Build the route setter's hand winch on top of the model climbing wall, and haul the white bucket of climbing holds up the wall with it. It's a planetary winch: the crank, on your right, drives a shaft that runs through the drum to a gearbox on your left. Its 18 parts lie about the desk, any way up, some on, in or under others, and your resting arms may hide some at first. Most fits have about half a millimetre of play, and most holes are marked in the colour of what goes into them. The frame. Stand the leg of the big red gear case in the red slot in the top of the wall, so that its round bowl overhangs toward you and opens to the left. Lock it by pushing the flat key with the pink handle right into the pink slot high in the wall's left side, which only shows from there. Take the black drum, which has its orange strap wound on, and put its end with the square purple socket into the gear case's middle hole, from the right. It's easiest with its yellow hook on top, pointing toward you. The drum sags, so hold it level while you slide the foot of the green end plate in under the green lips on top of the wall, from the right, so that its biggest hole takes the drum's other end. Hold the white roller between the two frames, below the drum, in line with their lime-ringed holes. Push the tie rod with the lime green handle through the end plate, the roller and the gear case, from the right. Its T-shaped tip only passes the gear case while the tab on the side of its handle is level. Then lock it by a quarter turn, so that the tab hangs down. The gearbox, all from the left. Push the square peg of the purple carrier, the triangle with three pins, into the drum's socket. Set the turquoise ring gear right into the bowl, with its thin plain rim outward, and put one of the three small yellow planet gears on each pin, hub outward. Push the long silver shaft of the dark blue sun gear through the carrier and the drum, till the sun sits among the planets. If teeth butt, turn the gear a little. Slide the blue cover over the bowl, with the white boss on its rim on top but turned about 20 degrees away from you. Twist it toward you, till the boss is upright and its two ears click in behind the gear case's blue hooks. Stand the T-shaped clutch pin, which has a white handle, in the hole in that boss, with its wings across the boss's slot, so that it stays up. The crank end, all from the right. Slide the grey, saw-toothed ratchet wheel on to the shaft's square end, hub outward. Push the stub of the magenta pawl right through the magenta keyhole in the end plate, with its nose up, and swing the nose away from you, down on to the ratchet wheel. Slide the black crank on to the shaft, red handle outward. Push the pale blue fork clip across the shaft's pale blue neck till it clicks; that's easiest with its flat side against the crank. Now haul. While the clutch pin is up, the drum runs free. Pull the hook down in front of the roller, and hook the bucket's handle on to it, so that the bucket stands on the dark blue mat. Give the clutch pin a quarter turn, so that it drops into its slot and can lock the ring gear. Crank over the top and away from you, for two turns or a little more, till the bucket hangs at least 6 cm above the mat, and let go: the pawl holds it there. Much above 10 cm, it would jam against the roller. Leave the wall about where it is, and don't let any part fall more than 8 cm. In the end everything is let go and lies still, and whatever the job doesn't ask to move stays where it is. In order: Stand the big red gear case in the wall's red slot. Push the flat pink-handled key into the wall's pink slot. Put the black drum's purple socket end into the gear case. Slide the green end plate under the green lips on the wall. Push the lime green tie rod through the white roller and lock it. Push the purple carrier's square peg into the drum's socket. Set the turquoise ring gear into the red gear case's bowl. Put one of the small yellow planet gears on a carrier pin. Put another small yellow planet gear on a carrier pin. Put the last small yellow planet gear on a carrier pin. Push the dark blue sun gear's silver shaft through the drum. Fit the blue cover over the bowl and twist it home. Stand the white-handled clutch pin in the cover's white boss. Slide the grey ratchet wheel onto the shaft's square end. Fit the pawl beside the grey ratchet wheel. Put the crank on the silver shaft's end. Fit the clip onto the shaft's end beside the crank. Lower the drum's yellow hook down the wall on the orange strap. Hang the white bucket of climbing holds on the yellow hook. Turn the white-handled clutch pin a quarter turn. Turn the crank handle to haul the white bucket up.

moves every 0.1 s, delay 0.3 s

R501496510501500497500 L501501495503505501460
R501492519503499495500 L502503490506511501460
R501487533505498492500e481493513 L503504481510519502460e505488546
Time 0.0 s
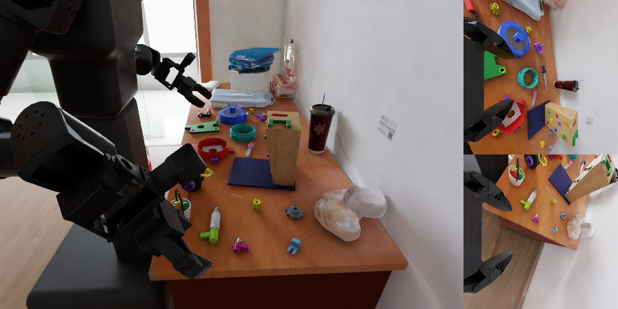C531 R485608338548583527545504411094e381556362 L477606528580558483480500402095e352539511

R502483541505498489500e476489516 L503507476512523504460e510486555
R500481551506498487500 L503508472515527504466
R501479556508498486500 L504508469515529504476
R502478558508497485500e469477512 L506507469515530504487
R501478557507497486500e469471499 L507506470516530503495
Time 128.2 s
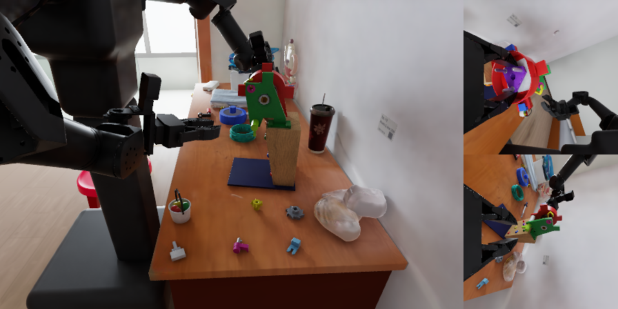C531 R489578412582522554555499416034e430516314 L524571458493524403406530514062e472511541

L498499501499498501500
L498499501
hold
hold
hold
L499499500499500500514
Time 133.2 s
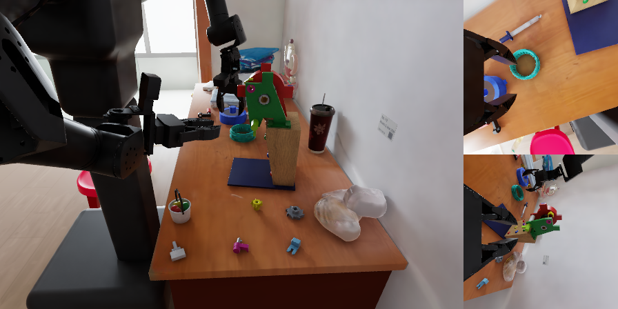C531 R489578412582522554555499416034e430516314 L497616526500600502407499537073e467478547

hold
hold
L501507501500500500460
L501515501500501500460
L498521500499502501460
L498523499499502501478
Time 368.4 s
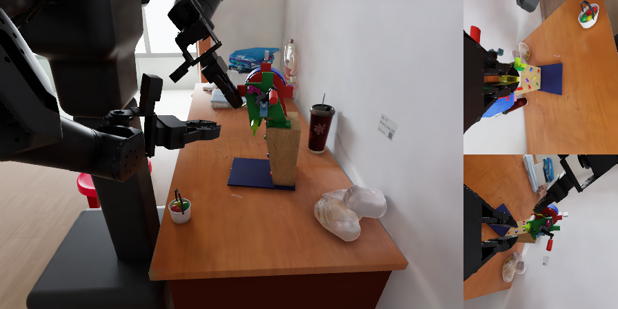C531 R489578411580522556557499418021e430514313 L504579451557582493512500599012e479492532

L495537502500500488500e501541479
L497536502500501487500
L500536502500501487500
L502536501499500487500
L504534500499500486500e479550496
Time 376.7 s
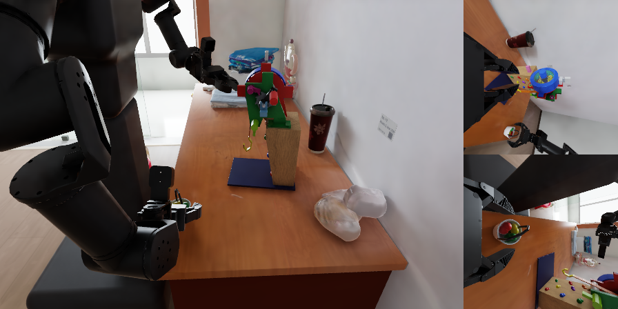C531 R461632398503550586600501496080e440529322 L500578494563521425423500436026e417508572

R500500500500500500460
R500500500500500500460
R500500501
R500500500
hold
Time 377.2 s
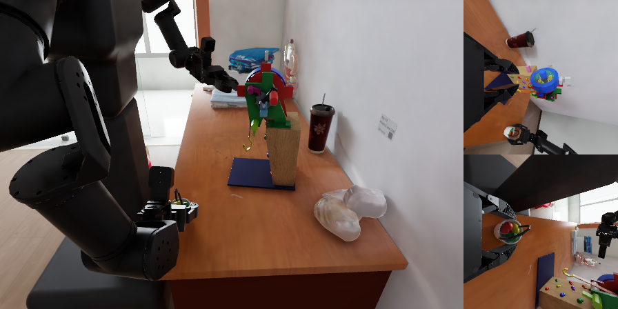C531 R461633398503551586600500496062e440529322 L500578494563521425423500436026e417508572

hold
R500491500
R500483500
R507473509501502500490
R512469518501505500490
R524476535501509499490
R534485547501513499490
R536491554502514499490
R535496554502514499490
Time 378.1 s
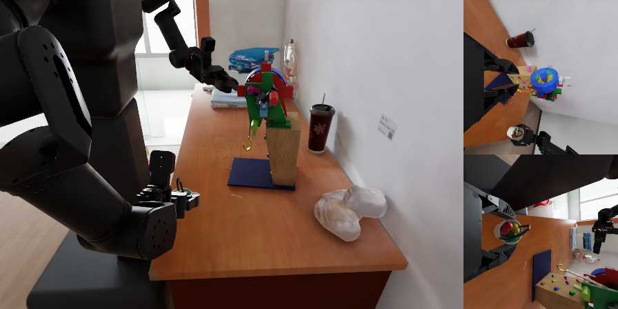C531 R464625402508552585600501490062e438523318 L500578494563521425423500436026e417508572

R535499554501514499490
R534499554501515499490
R533499553502515500490
R533499553502514500490
R530500546501512499490e521523533
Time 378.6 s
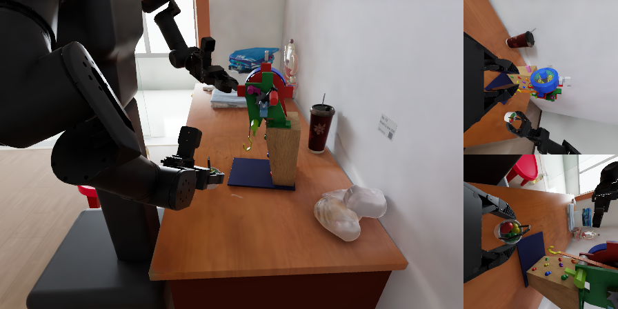C531 R484624427532552579593500463062e445529325 L500578494563521425423500436026e417508572

R527500540500511499490e519519532
R521501528500508499490
R517498522501505499490
R509500509500503500490
R504498504
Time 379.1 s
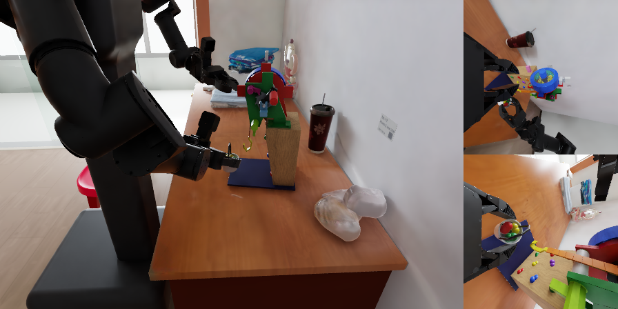C531 R498625450549552570582500442062e454541339 L500578494563521425423500436026e417508572

R502499500
R501498501
R501498501
R501498501
R501498501
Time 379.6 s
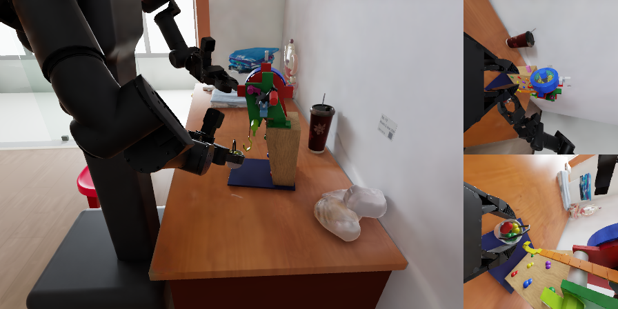C531 R501625453552552568580500439062e456543343 L500578494563521425423500436026e417508572

R501498501
hold
R506499500
R512499499501499499490
R516499498
R517500496501500499490
R516500497
R516501497
R515502498
R515502498
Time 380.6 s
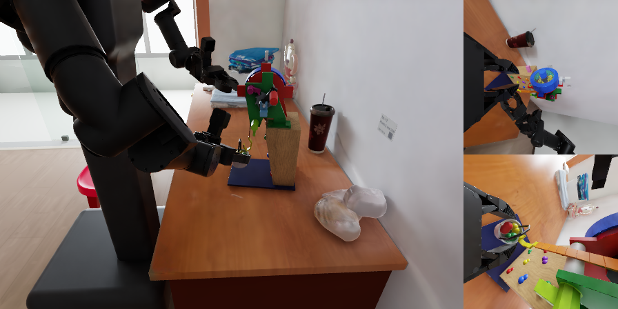C531 R507624453552550570580500440062e457543344 L500578494563521425423500436026e417508572

R510508498
R506512499
R501514499
R500514498
R500508498
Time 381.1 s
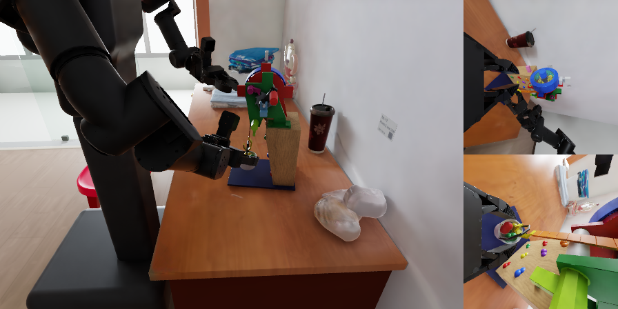C531 R513627453552549570580500440062e458544346 L500578494563521425423500436026e417508572

R499504499
hold
hold
hold
hold
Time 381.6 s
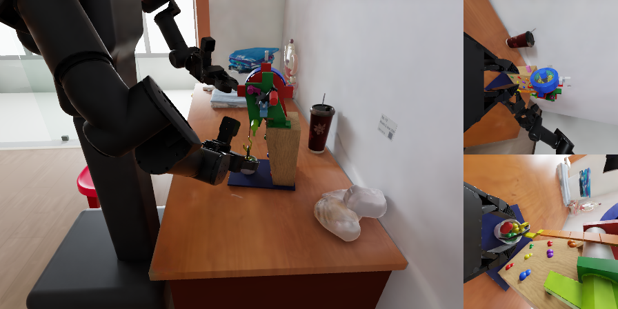C531 R513630452552550569580500440062e458546348 L500578494563521425423500436026e417508572

hold
hold
hold
R500500500500499500516
R500500500500499500516
R501500499500500500514
R501501499500500500507
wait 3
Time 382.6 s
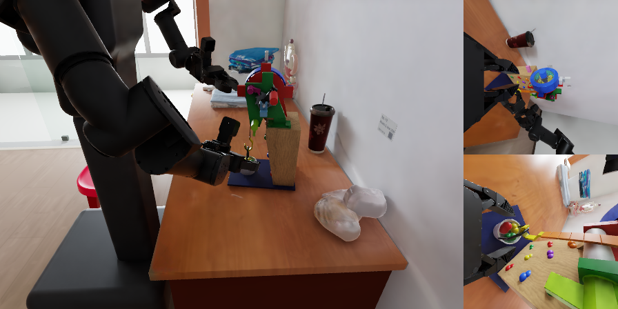C531 R513630452552549570580500441076e457546348 L500578494563521425423500436026e417508572

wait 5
R495495493 L501496498505503497530
R490491487 L502493496509506495530
R484481477500502499500 L508483494515508490523
R479473472501503498500 L508480490519511488509
R476462467504505496500 L511474488522513486500
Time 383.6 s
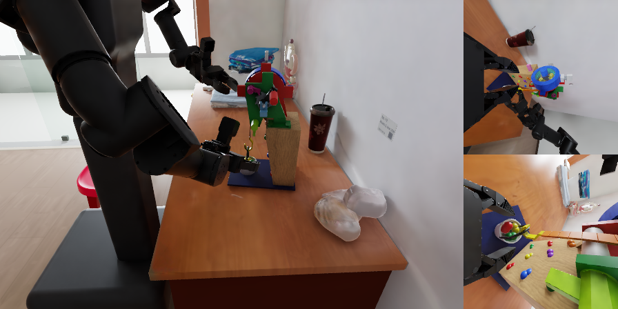C531 R512629450552549570580500441077e456544345 L500578493560524424421504439040e416507573

R476453465506507495500 L511473487525514484500
R474452464506508495500 L511471487525515483500
R475450464507509495500 L510472487525515484500
R475450465507510495500 L511473487525514484500
R475451465507510494500 L510472485524515484500
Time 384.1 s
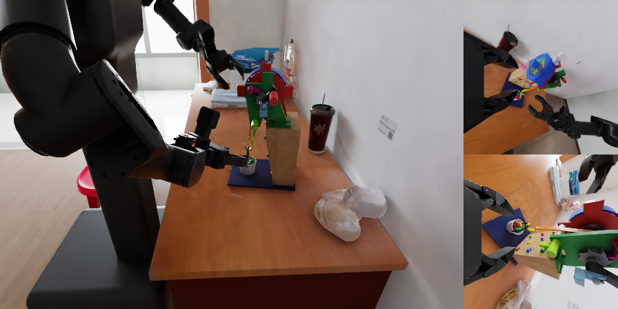C531 R503611434562541567574498433077e447534329 L503570488550543424415542468055e413500574

R477455469506508495500 L510472485524515484500
R480461470505508496500 L510473484525515484500
R486470478504506497500 L509473484525515485500
R489480485503504499500 L509473484525515485500
R494490493502502499500 L509473484525515484500
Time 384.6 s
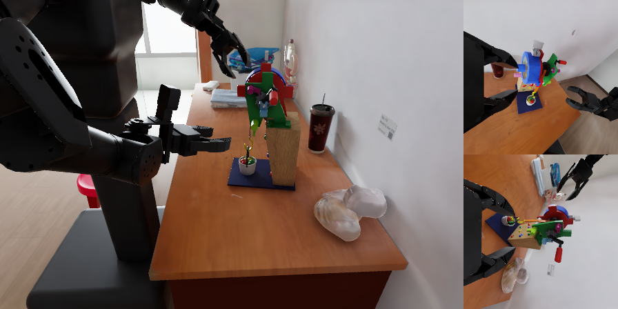C531 R493585415576526559562498421077e434520316 L507560482544564437428567517055e416498573

R496498498 L508473484524516484500
L508474485524515485500
L509475485525515485500
L508474483525516484500
L509474485525515484500e540485482
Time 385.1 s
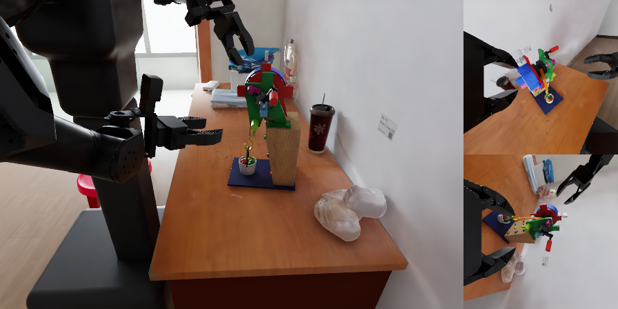C531 R489578410580521557558499419077e429515313 L512548475549578461460560569055e433499570

L510475486525515485500e539480480
L510476487526515485500
L509478488523513486500
L507480489520511488500
L506485492515508491500
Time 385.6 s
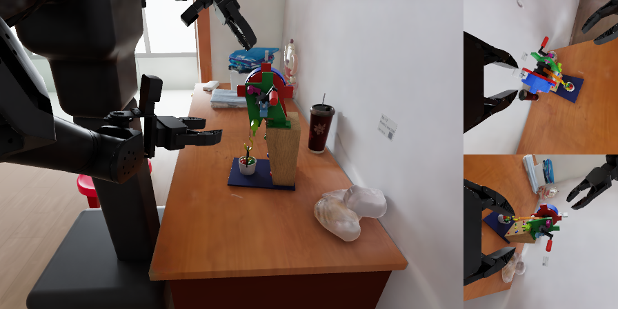C531 R489578410580521557558500418077e429515313 L515537468561577481493530595055e451495563

L504489494511506494500
L502494498506503497500
L502497500
L501499501
hold
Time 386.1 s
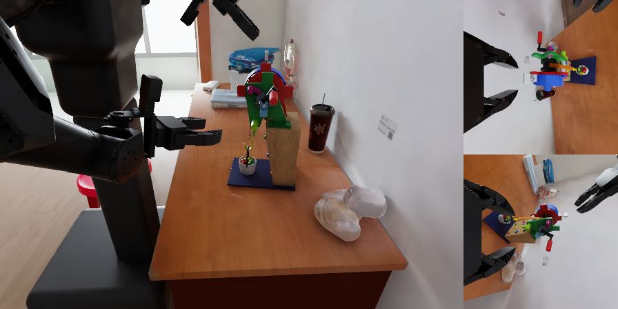C531 R489578410580521556558500418077e429515313 L518530464571570491511501599055e462488554

hold
L505505500
L508511500
L510518499
L511520498
L509518498
L507516499
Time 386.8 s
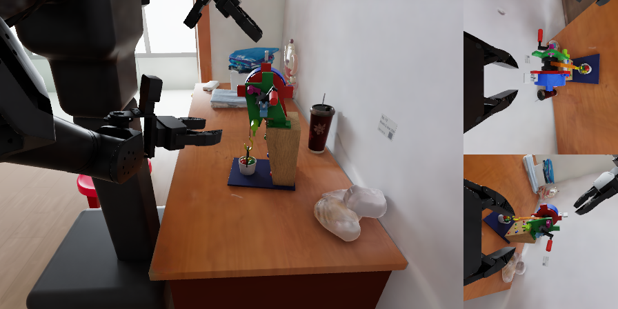C531 R489578410580521556558500418077e429515313 L521533464572569492511500599055e463489553

L507514499
L506513499
L506512499
L505511499
L503507500
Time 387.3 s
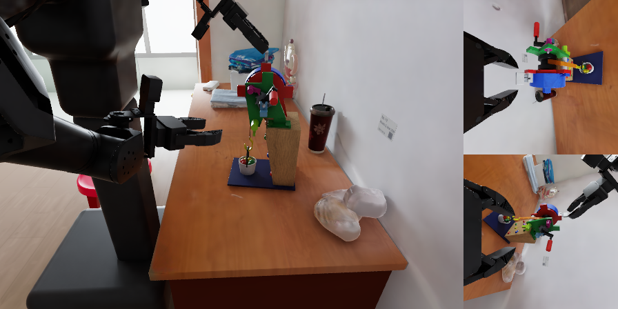C531 R489578410580521556558500418077e429515313 L525539463572569492511500599055e465492552

L500503500
hold
hold
L500501500500501500494
L500501500500501500494
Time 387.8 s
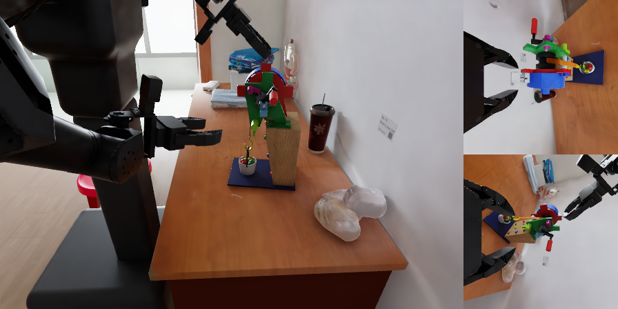C531 R489578410580521556558500418077e429515313 L527543463571570492511500599055e465493551

L500501501500500500487
L500500500500500500487
L500500500500500500487
L500500500500500500487
L500500500500500500487
L500500500500500500487
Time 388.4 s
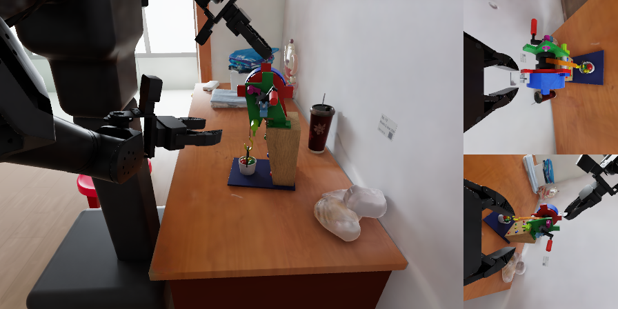C531 R489578410580521556558500418077e429515313 L527543463571570491512500599042e465493551

L500500500500500500487
L500500500500500500494
L500500500500500500494
L500500500500500500494
L500500500500500500504
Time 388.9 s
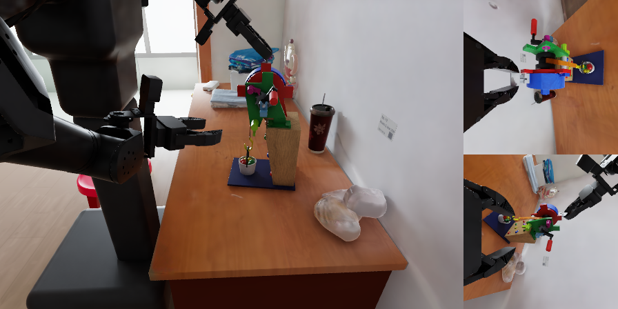C531 R489578410580521556558500418077e429515313 L527543463571570491512500599034e465493552

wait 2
L500500500500507500500
L499500499500515499500
L499500500500521499500
L499500499500524500500
L500500500501525501500
L499500500501526500500
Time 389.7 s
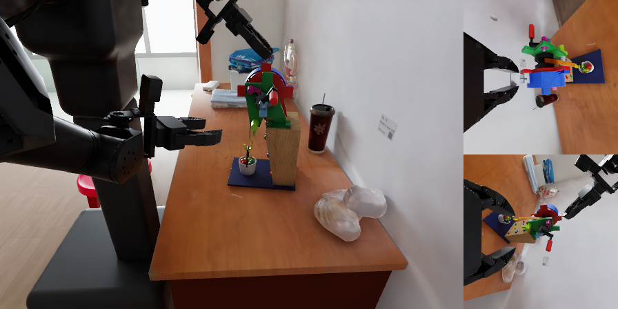C531 R489578410580521556558500418077e429515313 L527543462569569477531500595034e461492555

L499500500500526500500
L499500501500525501500
L499500501501525500500
L499500501501525500500
L499500500501525500500
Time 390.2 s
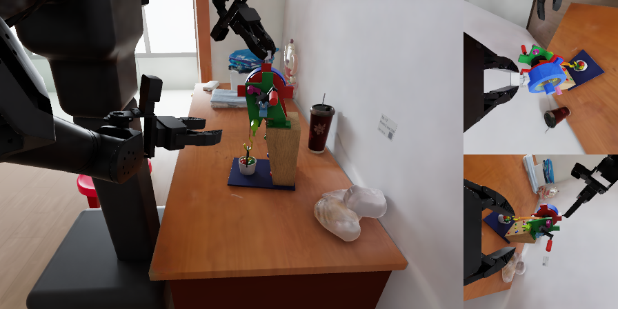C531 R489578410580521556558500418077e429515313 L526543461553569450569500572034e455489560

L499500500501525500500
L499500500500526500500
L499500500500526500500
L500500500500524500500e512494490
L500501500500523500500e514494488
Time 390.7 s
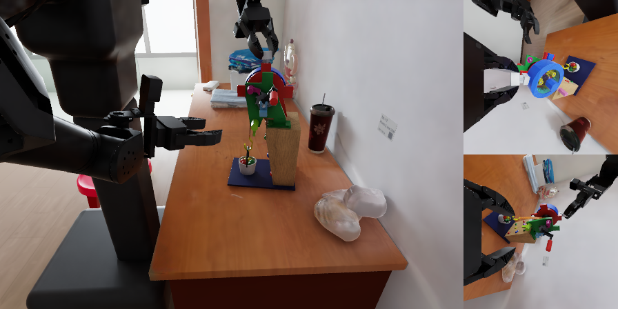C531 R489578410580521556558500418077e429515313 L525543461523569432595499531034e455489560

L500501501501517500500
L501501500501512500500
L501500500500506500500
hold
hold
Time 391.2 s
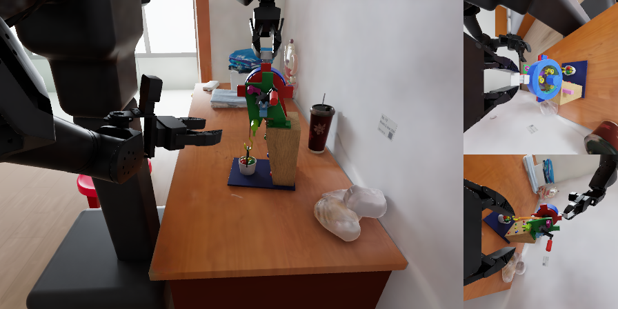C531 R489578410580521556558500418077e429515313 L524543461495569428600499492034e461487556

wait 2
L500501500500503500500
L499502501500506500500
L500502501500504500500
L500502500
hold
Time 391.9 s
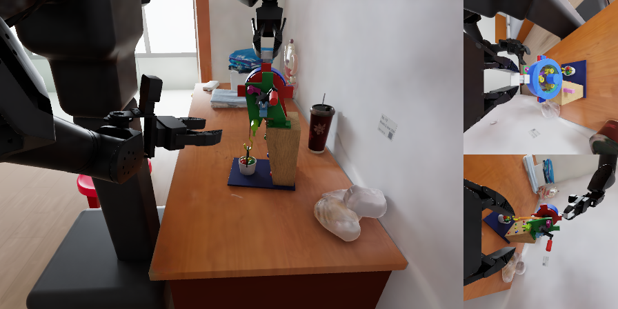C531 R489578410580521556558500418077e429515313 L524543461491569428599499486034e462488554

hold
L500501500501500500516
L500501500501500500516
L500500500500501500513
L500499500500501500506
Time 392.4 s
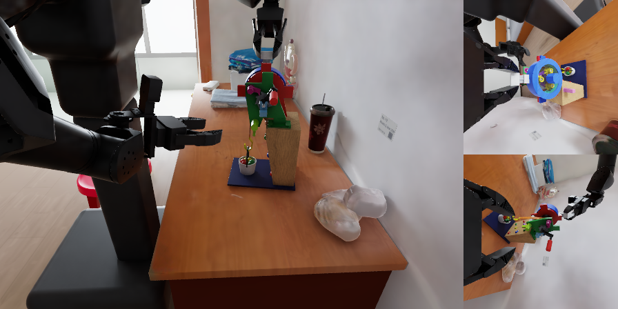C531 R489578410580521556558500418077e429515313 L524543461489569429599499484035e463488554

hold
hold
hold
hold
hold
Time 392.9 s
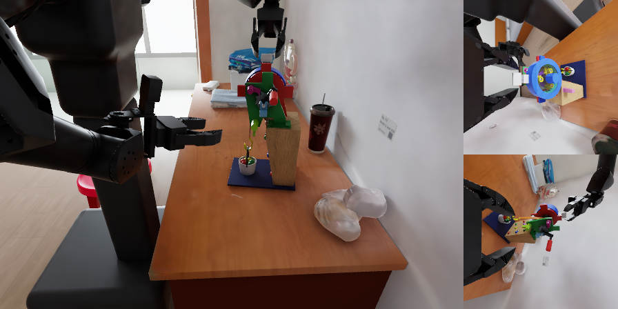C531 R489578410580521556558500418077e429514312 L524543461488569429599499483049e462488554

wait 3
R509495499501494499468 L501494507
R518491498503488499468 L503487513
R534482492504482496475 L503483521492498502500
R542477491505476495490 L501483525484497504500
R549475488505474494500 L498497523476495509500
R534482491503484495500 L498504511484497507500
R535482492503484494500 L495512510483496508500
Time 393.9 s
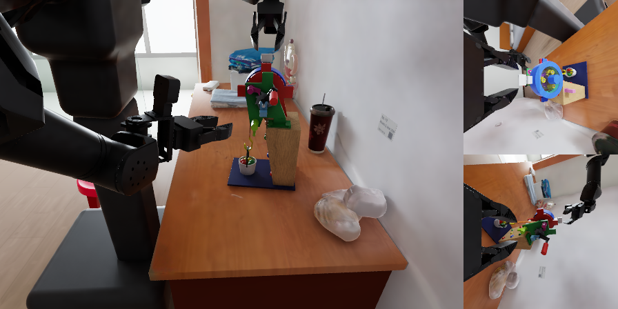C531 R496574410564517575575504434047e430511312 L524538466487563424599500483049e460489556

R523488497503485497500 L496502504486498505500
R534482493503486495500 L495514510483494510500
R533482494504478497500 L494508506474492513500
R536481493504482495500 L491520512473490518500
R529487494502488496500 L491520511474489519500
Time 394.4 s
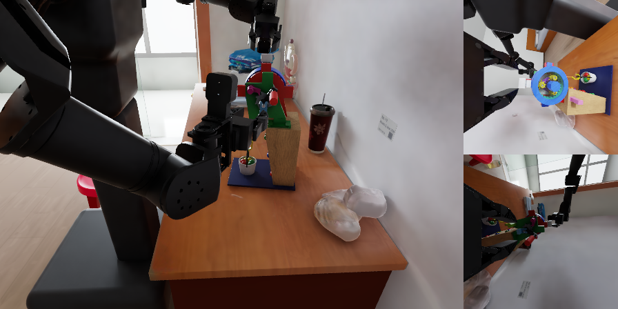C531 R512566407536508593593503464046e438512314 L522538471486533407599507487049e453499561

R514494497501494498500 L491520510475488521500
R508496499 L491520510476487523500
L490518509478487524500
L489518508480488525500e484512504
R500498501 L490516508481488526500e484508505
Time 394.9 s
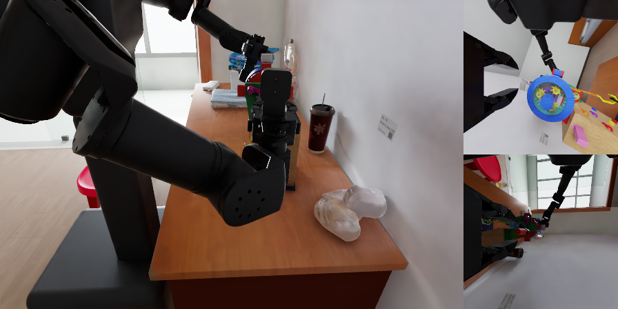C531 R523560404513502599599500487046e449518321 L519543476503483402594534497049e447513562

R500498501 L490516507482489527500
L490516507483490528500
L490516507483490529500
L490516507484491530500
L489515507485492531500
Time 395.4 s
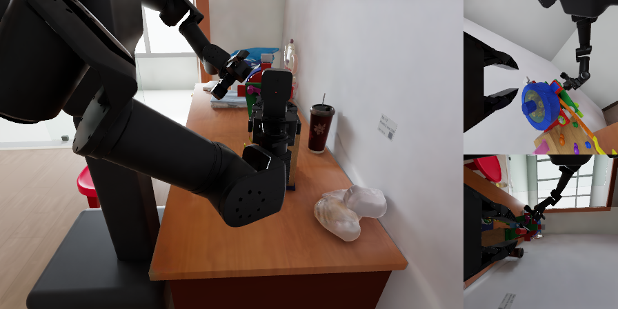C531 R523560404513502599599500487046e450518321 L516550480538458418569572496049e438519565

L490514507485494531500
L490514506485495531500
L490514507486496531500
L490513507486497531500
L490513507485498530500
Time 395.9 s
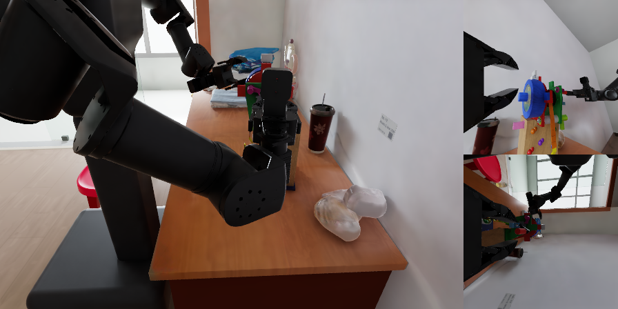C531 R523560405513501599599499487046e450518321 L513558485571468437523595478049e429517568

L490512507485499530500
L491513507485501530500
L491511508483502529500
L492511508482503528500
L493513510483504527500
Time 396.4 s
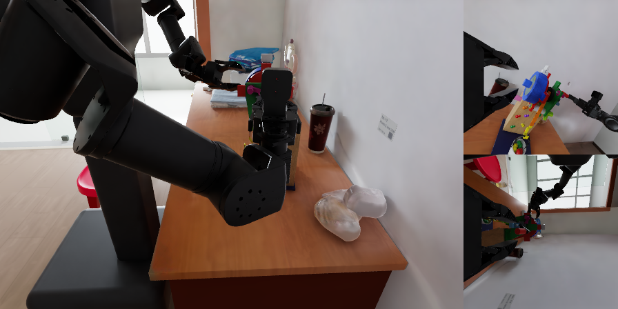C531 R523559405513501599599499487046e450518321 L508566488584498445471583453049e420510572

L493513510482505526500
L492514511480505525500
L492514510481505522500
L492514508483505520500
L493510506487503515500
